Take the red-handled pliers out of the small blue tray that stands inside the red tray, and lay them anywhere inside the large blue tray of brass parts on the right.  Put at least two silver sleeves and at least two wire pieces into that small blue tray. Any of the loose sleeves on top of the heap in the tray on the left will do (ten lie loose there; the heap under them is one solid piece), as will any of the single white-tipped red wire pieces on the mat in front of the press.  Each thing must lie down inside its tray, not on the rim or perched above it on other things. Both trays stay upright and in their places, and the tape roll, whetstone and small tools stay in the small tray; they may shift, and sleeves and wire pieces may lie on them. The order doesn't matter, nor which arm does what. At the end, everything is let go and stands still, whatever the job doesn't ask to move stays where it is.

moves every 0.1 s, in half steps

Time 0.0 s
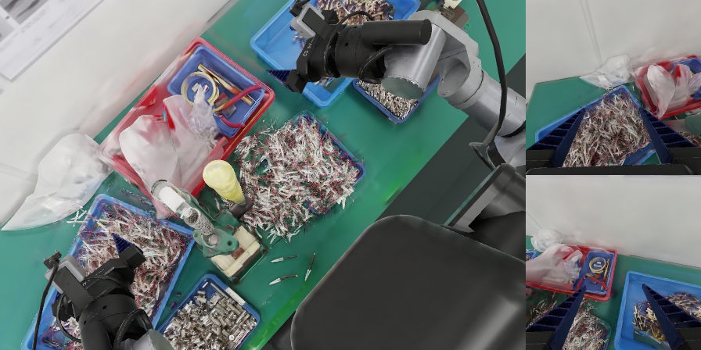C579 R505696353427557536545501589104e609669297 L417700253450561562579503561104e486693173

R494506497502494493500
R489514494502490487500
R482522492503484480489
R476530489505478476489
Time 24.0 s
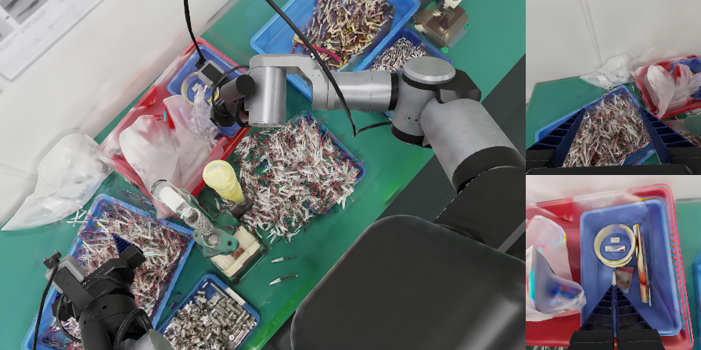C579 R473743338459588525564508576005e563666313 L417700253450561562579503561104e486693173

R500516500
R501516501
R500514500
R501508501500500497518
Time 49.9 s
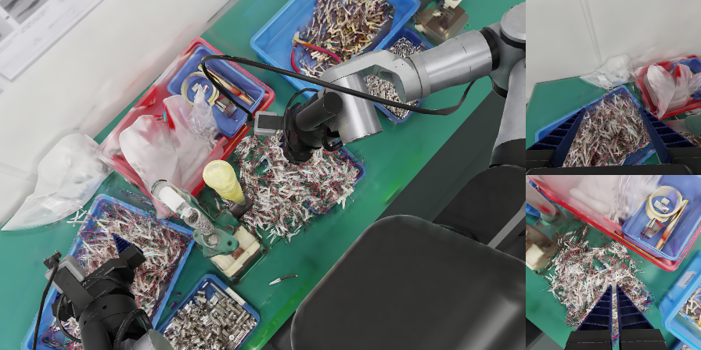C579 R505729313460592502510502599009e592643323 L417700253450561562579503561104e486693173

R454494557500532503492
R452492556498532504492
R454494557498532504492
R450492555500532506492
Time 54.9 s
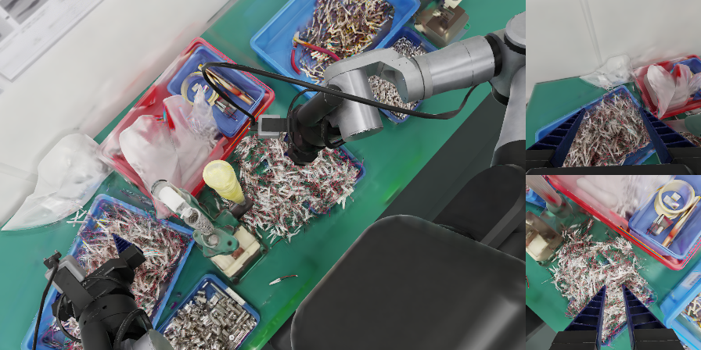C579 R510729309462592496498504600031e596645321 L417700253450561562579503561104e486693173

R539506439501468504500
R536506436501468504500
R532506435500470506500
R528506430498470504500
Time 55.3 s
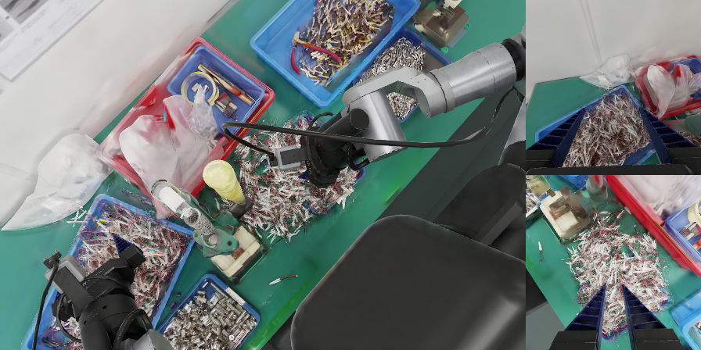C579 R517731296460591488475502597031e601643319 L417700253450561562579503561104e486693173

R522508430497472506500
R515508428497472508500
R509508428497476508500
R504508425496478507500
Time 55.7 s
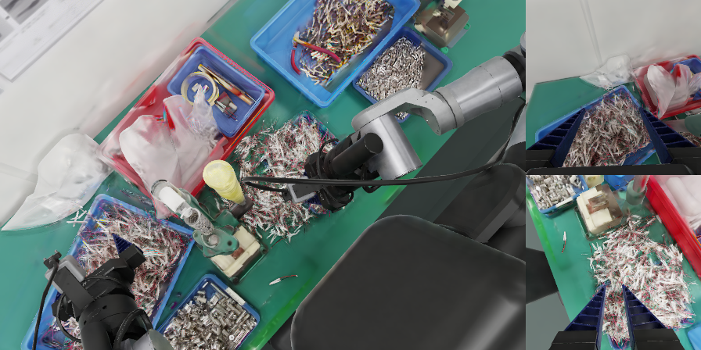C579 R519732282458588479457501590031e603646317 L417700253450561562579503561104e486693173

R498508425496478507500
R495508428494480508500
R492510428493482507500e499546479
R490510428493484507500e495550477
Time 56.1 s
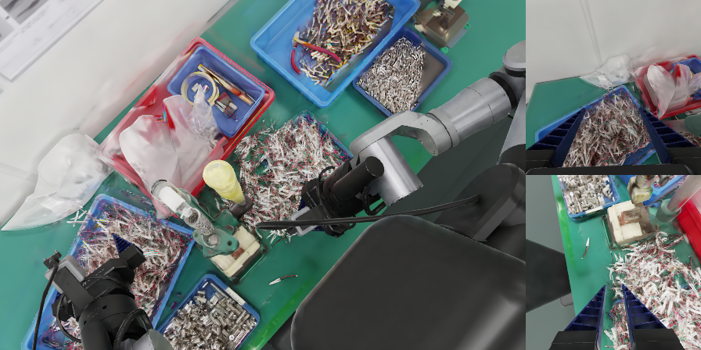C579 R517734267457585469444502583031e602654314 L417700253450561562579503561104e486693173

R485508432494486508500
R487510433496486507500
R479510434496486507500
R475510436496488507500
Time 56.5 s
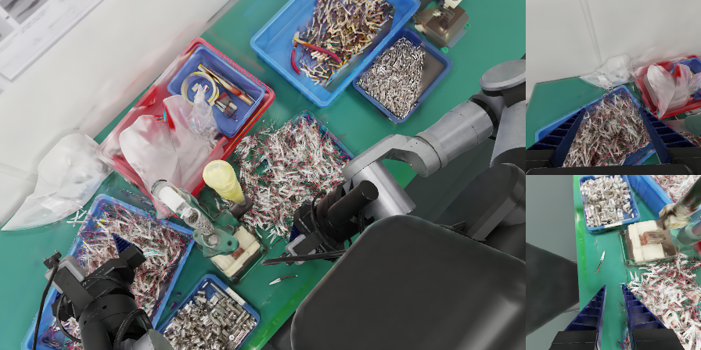C579 R513736253456581462436501577031e598664310 L417700253450561562579503561104e486693173

R469510441497492506500
R467510441498494504500
R461508444499494501500
R458508446
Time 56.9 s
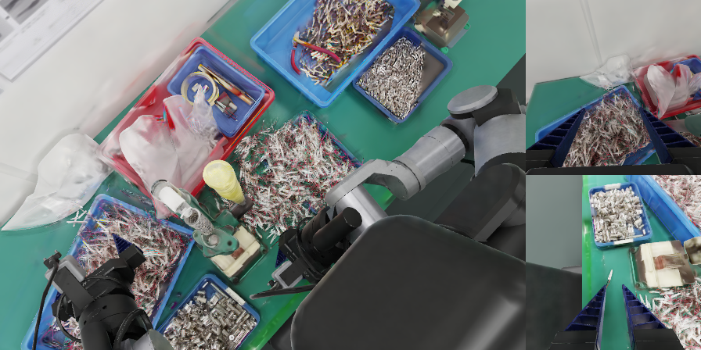C579 R505738241456580459433501574031e590674303 L417700253450561562579503561104e486693173

R451508453e452548457
R452508455500500503500e453544453
R449506457499504501500
R450508456
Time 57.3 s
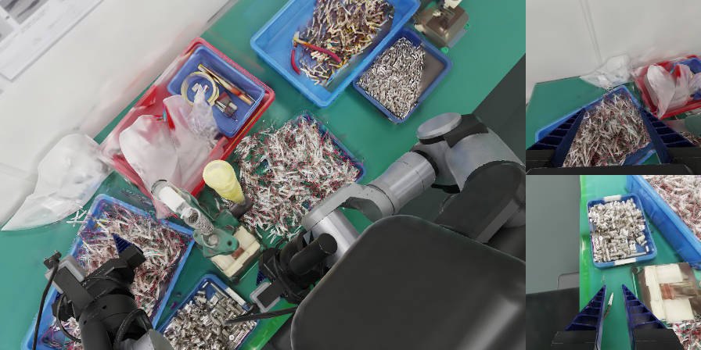C579 R495739231455579459434501575031e579683294 L417700253450561562579503561104e486693173

R448506456500504500500
R450508456500506497500
R453508453497508497500
R453508456497510497500
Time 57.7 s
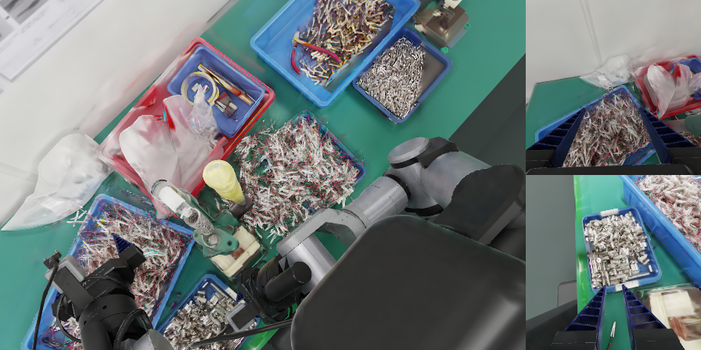C579 R484740222453579461438502578031e568688285 L417700253450561562579503561104e486693173

R473506474499506499500
R477504478499506499500
R474504475497508497500
R475502471496506498500
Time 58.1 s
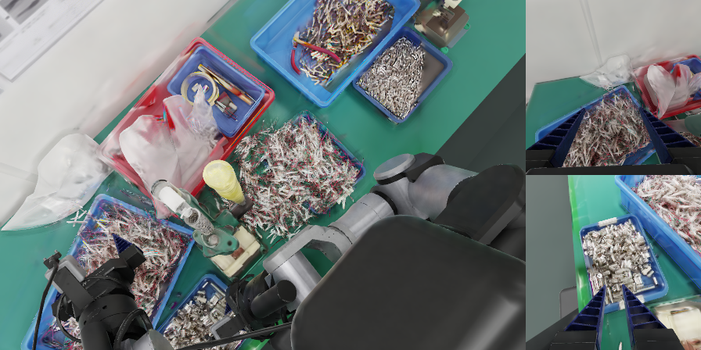C579 R478740216452579462442504581031e562690279 L417700253450561562579503561104e486693173

R482504481499506499500
R486504483497506500500e479496501
R489504486e479494506
R490504490500502500500
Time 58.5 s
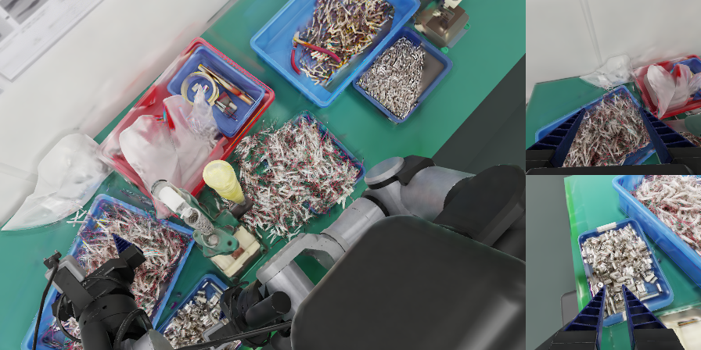C579 R475741213451579463445505583031e559690277 L417700253450561562579503561104e486693173

R492500488
R493500490499502499500
R493502493499504499500e481494506
R490502493e480492511
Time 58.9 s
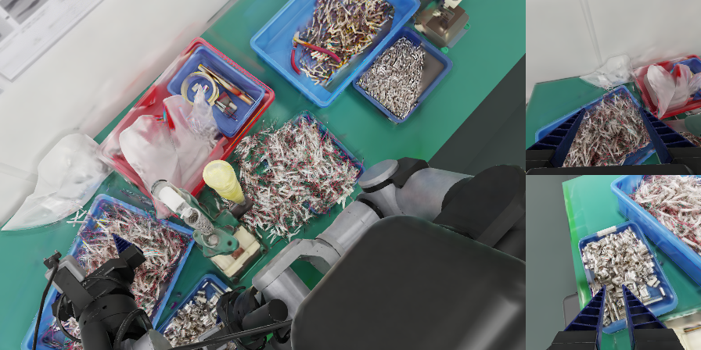C579 R473741211451579463447507585031e556689276 L417700253450561562579503561104e486693173

R495502494
R499502496
hold
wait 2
R496510498496508498500
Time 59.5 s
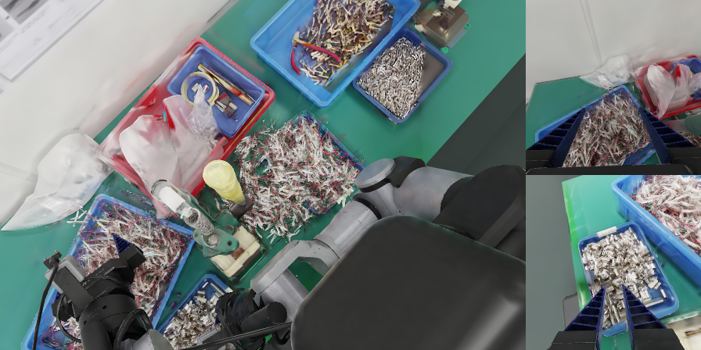C579 R473742210450579463448507585031e555689276 L417700253450561562579503561104e486693173

R492522497493512498500
R494526497496510498500
R494526500499506499500
R497520497e487494512
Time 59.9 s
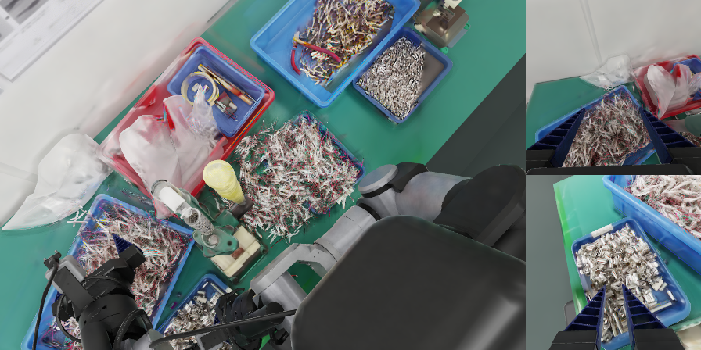C579 R471746209449578464453510588031e556690274 L417700253450561562579503561104e486693173

R500514500e485492519
R500506503500498500469
R501502501500500500469
R500502503500500500483
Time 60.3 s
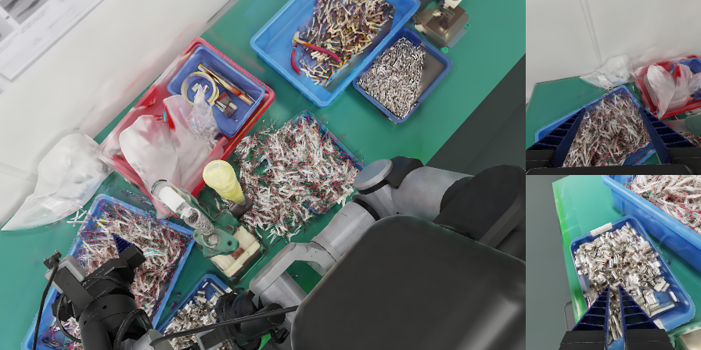C579 R471747209449578464453510588017e554689276 L417700253450561562579503561104e486693173

R501502501500500500484
R501502501500500500484
R504488504
R507474504
R503466503
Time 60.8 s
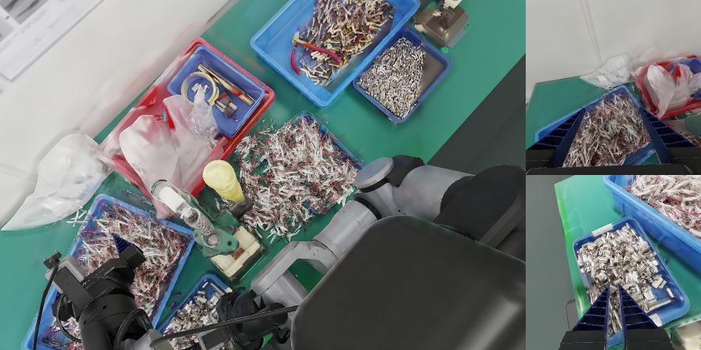C579 R472744210449578464453510588017e554689277 L417700253450561562579503561104e486693173

R503466503
R501480504e487492515
R499492501e488492514
hold
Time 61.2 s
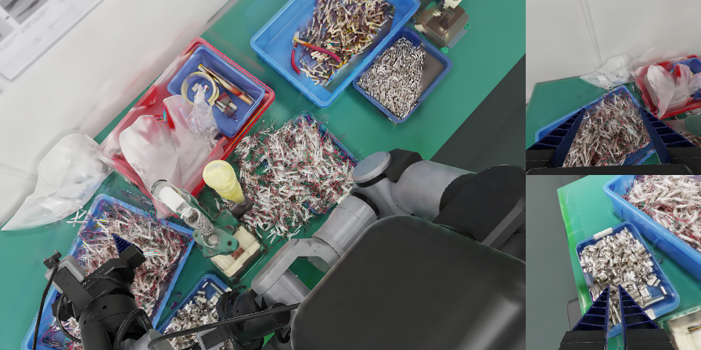C579 R473741211449578464453510588017e553687280 L417700253450561562579503561104e486693173

hold
hold
R514498512504492502490
R529498528507484502490
R540498542508482503490
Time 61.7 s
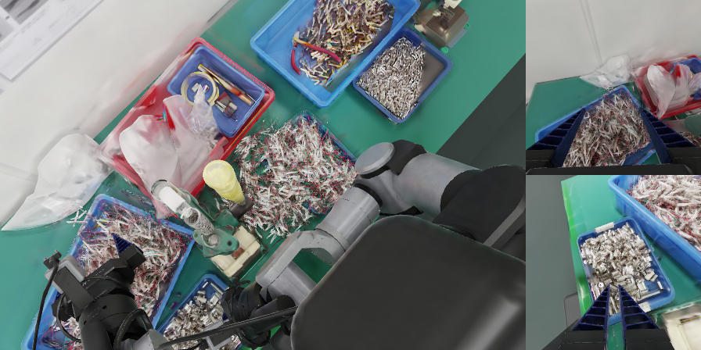C579 R477741215451579463447507584017e555686285 L417700253450561562579503561104e486693173

R545494548508480503490
R549494547506482503490
R547492547504486504490
R551494543504488504490
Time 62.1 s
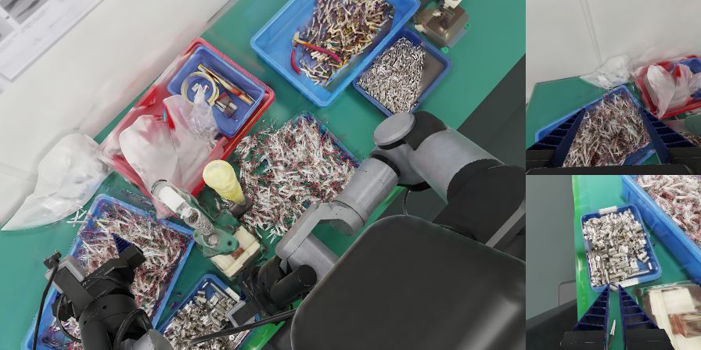C579 R487740225454579461437502578017e563681297 L417700253450561562579503561104e486693173

R552492541503490503490
R555494541501492501490
R552492541501494501490
R552494541
